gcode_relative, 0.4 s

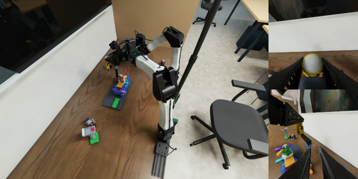R 451 -199 250, 63 77 0, 77 -63 9, 23. L 475 -47 310, 96 5 -26, 3 -99 -10, 45. Camera 117 508 782, 19 -59 -79, -95 -31 0

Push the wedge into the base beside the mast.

T1 G91 G1 X0.0 Y0.0 Z0.0 A0.0 B0.0 C0.0 S23.4
T2 G91 G1 X0.2 Y0.1 Z-0.3 A-0.1 B-0.2 C0.1 S33.8
